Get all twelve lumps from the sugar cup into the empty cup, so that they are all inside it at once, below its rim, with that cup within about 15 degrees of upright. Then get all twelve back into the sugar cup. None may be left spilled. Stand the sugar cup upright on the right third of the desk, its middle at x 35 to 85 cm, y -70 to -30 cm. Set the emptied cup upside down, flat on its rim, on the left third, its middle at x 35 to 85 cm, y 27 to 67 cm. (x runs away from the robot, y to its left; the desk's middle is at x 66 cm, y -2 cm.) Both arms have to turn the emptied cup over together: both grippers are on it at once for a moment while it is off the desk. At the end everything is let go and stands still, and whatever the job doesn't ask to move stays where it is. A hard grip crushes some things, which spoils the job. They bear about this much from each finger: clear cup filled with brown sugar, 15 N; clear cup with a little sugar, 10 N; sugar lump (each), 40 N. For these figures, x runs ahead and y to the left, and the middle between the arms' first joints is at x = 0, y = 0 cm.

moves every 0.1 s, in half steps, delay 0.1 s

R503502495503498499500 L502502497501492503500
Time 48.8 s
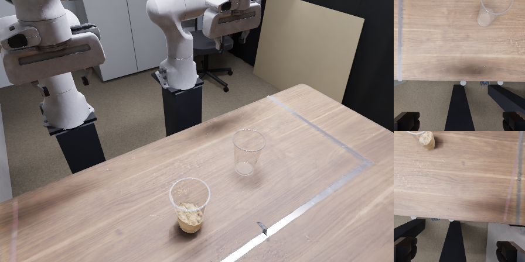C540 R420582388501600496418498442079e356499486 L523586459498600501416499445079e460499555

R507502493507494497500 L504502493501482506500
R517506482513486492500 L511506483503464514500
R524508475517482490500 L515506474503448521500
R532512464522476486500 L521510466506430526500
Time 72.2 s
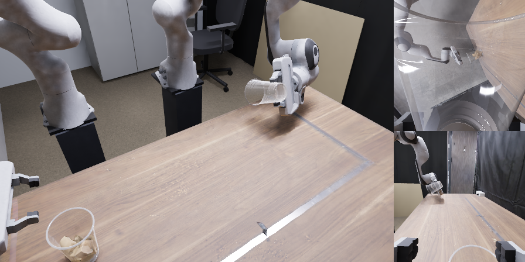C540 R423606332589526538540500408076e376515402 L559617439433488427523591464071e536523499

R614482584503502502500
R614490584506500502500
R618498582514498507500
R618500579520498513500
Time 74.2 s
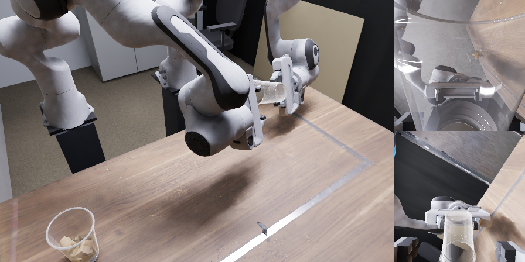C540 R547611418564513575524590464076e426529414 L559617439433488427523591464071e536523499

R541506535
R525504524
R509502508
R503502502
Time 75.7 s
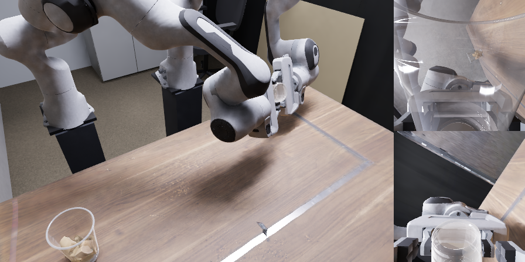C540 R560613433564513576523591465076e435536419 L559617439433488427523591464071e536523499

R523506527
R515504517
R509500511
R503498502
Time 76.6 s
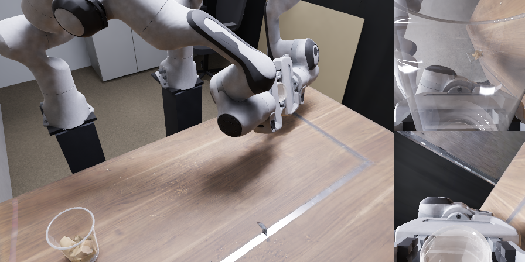C540 R564614438564513576523591465072e437538421 L559617439433488427523591464071e536523499

hold
hold
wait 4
R499504502495500497500 L501504498497500498500
R499508502492500494500 L501508498493500493500
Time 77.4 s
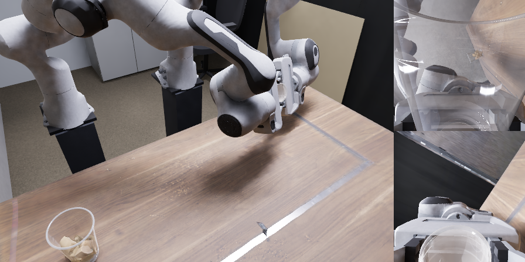C540 R564615438564513575524590464065e437539421 L559617439433488427524590464071e537523498

R499518502482502488500 L501520498483502486500
R499522502475502480500 L501526498475502480500
R499526502470502473500 L503530499471502475500
R499524502468502469500 L503530499467502470500
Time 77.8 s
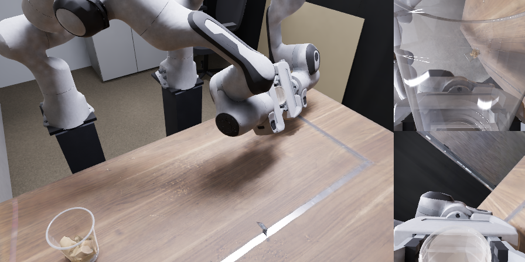C540 R564618438566517573534580451065e438539421 L559621439431487429534580451071e539527498

R499520502468504469500 L504524498466504468500
R496518502467504470500 L502522497467504470500
R496514502466504472500 L504514498466504472507
R496510502465506474500 L504512498463504473507
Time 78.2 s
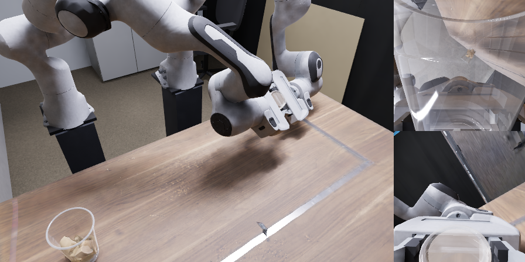C540 R564622439571518568550555433065e438539422 L560626438426486434550556433072e543533497

R496504502461506476500 L515508506462506474505
R495502504460504478500 L525508510462506477500
R498504503461504483500 L543504522466504479500
R498508503462504489500 L551504527469504479500
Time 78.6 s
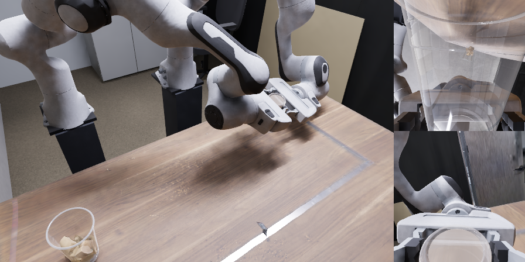C540 R564624439577523560555524420065e438536423 L564628439422483440555524420077e547539498

R498510503468502493500 L557498534475504483500
R497506501476502493500 L555494533479504488500
R497506498485502494500 L554486531486504493500
R497506498492502497500 L552482533492502494500
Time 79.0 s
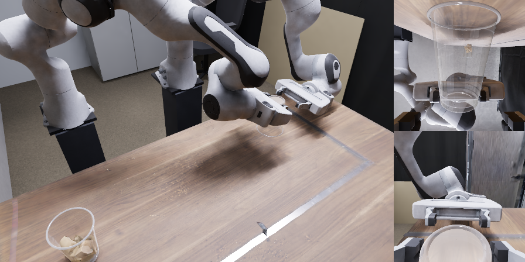C540 R564626440579530553555503416065e438535426 L575627446418482445555503417077e551546503

L544478525
L531482518
L513494506
hold
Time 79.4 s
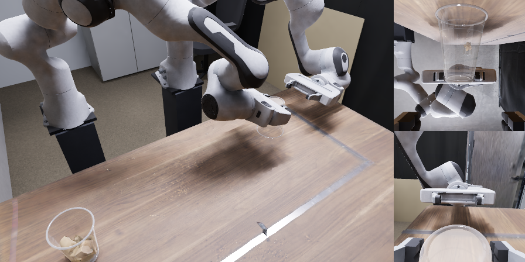C540 R564626439580531552554500416065e438535427 L584623451418483445555500417077e553548506

hold
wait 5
R500504500
R500508500
R500512500
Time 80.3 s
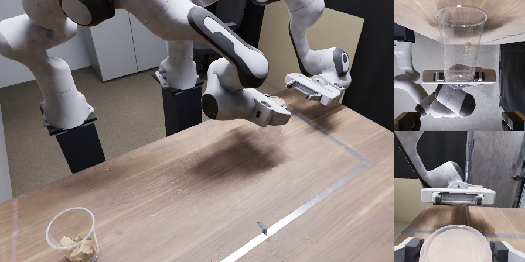C540 R564626439580531552554500416065e438534427 L584623451418483446555500417077e554548506

R502514501
R503510499
R503508499
hold
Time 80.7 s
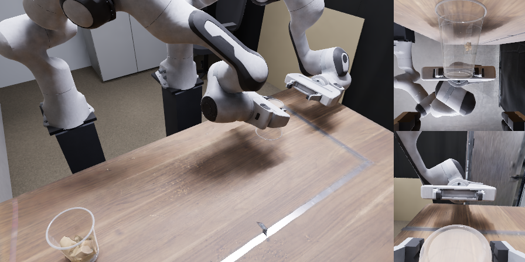C540 R563629439580531552554500416065e439536426 L584623451418483446555500417077e554548506

hold
R503500499500498500514
R503500499500498500514
R502502501500500500508
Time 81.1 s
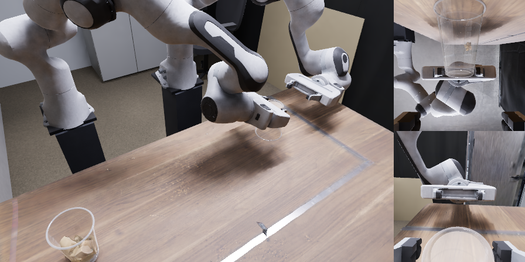C540 R563629439580531552554500416074e439536426 L584623451418483446555500417077e554548506

R500502500
hold
hold
hold
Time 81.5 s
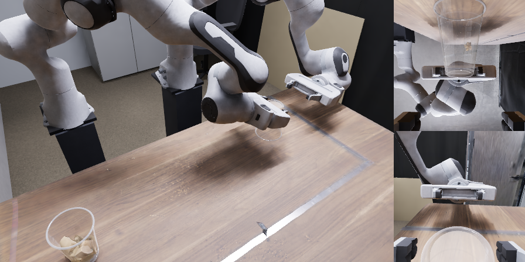C540 R564629439580531552554500416078e439536426 L584623451418483446555500417077e554548506

R495488497
R490478493
R471458483
R456448475
R440444467
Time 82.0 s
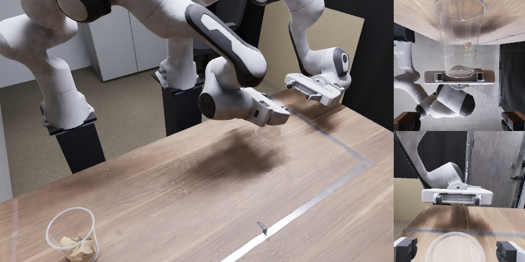C540 R561623437580532551554500416078e435531426 L584623451418483446555500417077e554549506

R437450465
R441464470
R449470473
R465480481
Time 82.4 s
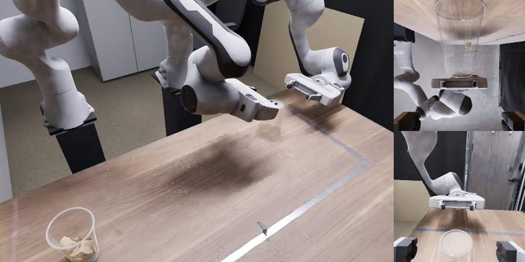C540 R549614429580531551554500416078e426520426 L584623451418483446555500417077e554549506

R476486489
R489496498
R496500502
hold
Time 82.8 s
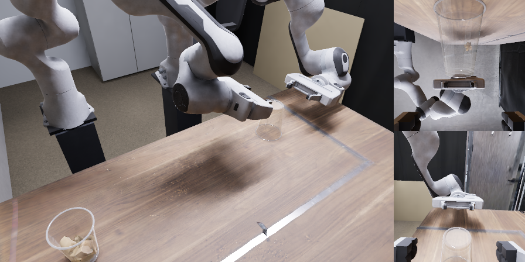C540 R545611427580531551554500416078e422517426 L584623451418483446555500417077e554549506

hold
hold
hold
hold
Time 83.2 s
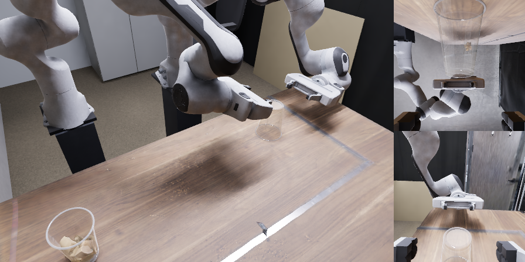C540 R545611427580531552554500416078e422517426 L584623451418482446555500417077e554549506

hold
hold
hold
hold
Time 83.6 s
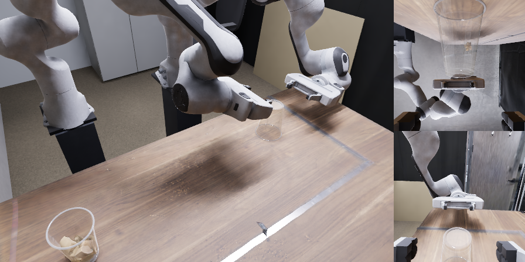C540 R545611427580531552554500416078e422516426 L584623451418482446555500417077e554549506

hold
hold
hold
hold
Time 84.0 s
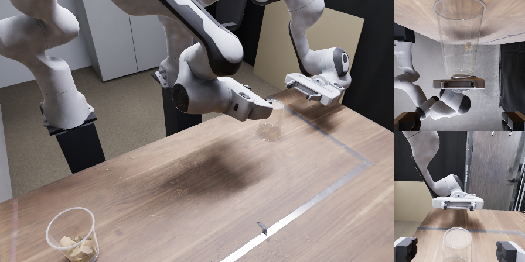C540 R545611427580531552554500416078e422516426 L584623451418482446555500417077e554549506

done
